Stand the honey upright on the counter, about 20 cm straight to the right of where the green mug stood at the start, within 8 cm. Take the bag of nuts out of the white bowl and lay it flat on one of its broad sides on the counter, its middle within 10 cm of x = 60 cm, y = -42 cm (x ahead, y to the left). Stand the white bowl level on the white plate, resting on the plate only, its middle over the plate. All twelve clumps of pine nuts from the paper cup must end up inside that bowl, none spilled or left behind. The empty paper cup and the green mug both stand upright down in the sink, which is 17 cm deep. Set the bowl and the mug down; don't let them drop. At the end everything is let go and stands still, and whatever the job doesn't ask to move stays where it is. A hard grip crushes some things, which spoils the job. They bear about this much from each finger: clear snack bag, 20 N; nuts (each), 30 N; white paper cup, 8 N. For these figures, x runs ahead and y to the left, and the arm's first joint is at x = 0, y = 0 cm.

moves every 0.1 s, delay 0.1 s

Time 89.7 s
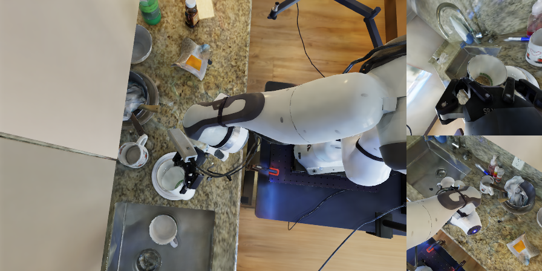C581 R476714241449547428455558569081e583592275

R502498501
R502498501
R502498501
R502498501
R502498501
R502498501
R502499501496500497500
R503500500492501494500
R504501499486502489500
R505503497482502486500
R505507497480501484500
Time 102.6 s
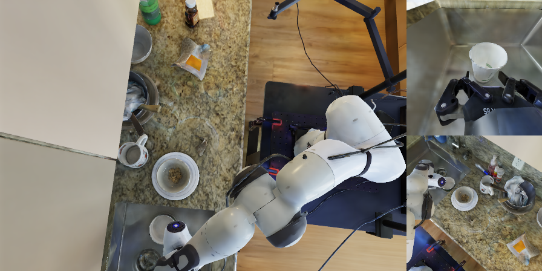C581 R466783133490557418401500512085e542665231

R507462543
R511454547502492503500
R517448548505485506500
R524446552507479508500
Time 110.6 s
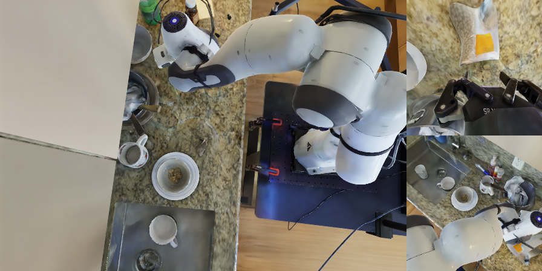C581 R483739351500600500588500453088e563606296

hold
hold
hold
hold
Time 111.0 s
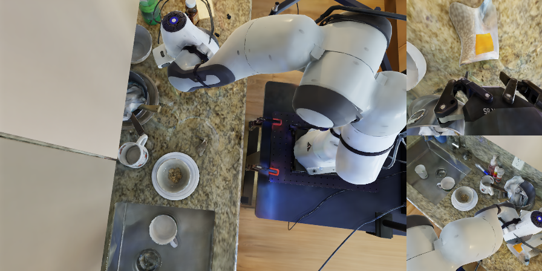C581 R483738351500600500588499453088e563606296

R507509498500500501460
R512518497500499501460
R515527496500499501460
R515533497501499501460
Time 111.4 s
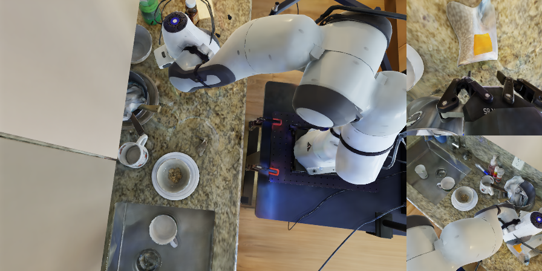C581 R485740351501600499588498453071e563606296

R508532503501499502460
R502528508501499503468
R497519515501499503477
R493512520501500503486
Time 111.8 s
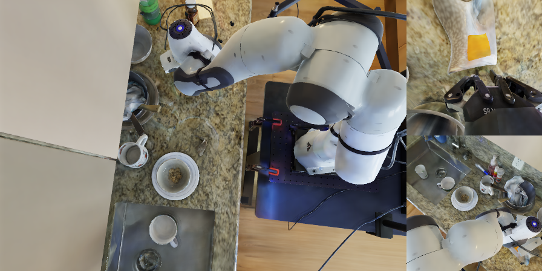C581 R489748351503600499589497454034e561609298

R490506522501500503495
R487504523501500503500
R488504522501500503500
R489505522
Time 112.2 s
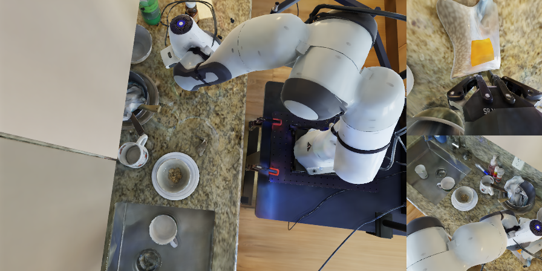C581 R488749357502600500589498454025e560611301

R489505522
R490505522
R493501507
R497498492
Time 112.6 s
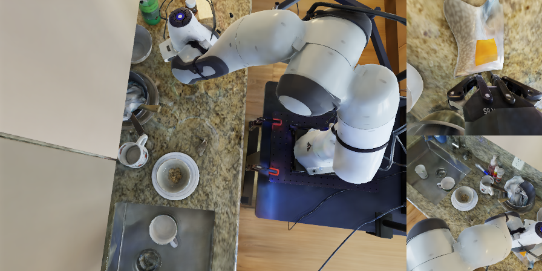C581 R486749364501600501589500454025e559613303

R499485483
R501473480
R504458480
R507448481
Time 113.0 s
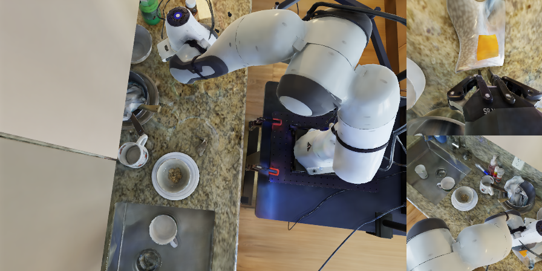C581 R484746362500600500589500455025e560612302

R510439483
R511435485
R512434486
R512434487
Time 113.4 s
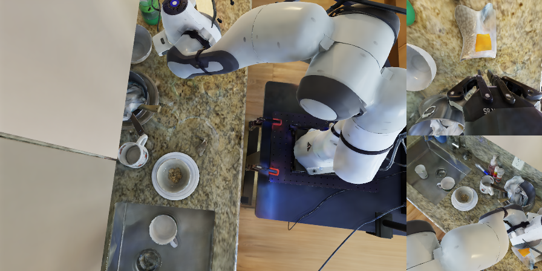C581 R484729359500600500589500455025e567605298

R511455489
R510475491
R509493493
R508503494
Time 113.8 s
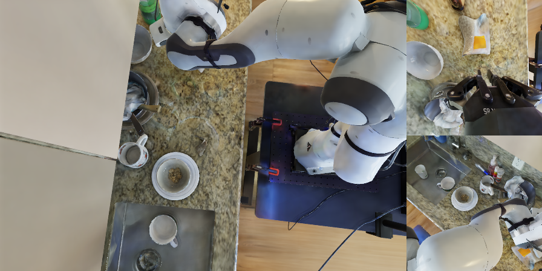C581 R485714358499600500589501455025e574599295

R507504494
R505503495
R503501496
R501499498
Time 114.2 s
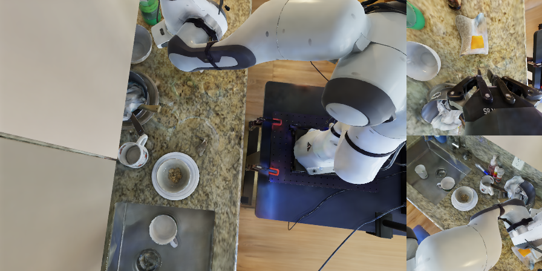C581 R487716356501600499589499454025e574599294

R500497500
R499497501
R499499501
hold
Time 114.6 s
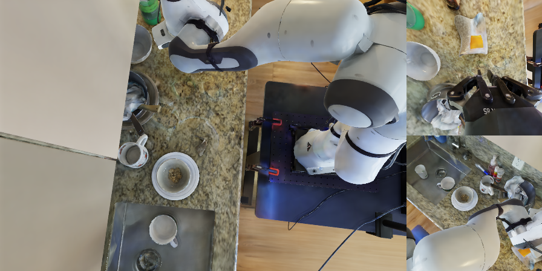C581 R487715356500600500589500454025e575598294

hold
hold
hold
hold
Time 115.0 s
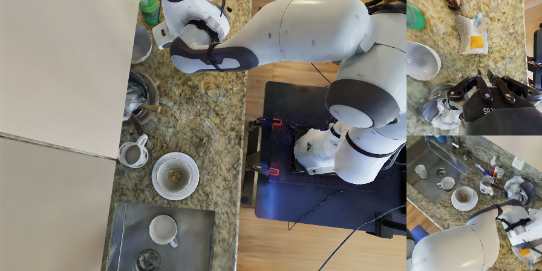C581 R487715356500600500589500454025e575598294

hold
R499500501500500500540
R499500501500500500540
R499500501500500500540
R499500501500500500540
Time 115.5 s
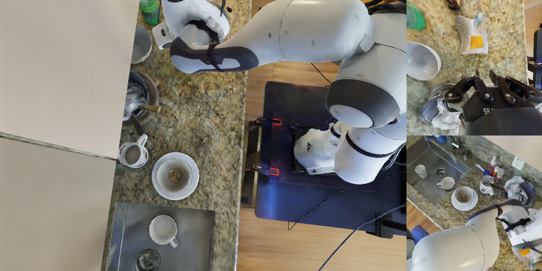C581 R487715356500600500589500454041e575598294

R499500501500500500540
R499500501500500500534
R499500501500500500526
R499500501500500500517
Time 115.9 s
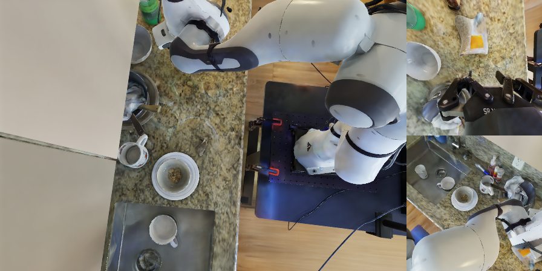C581 R487715356500600500589500454075e575598294

R499500501500500500508
hold
hold
hold
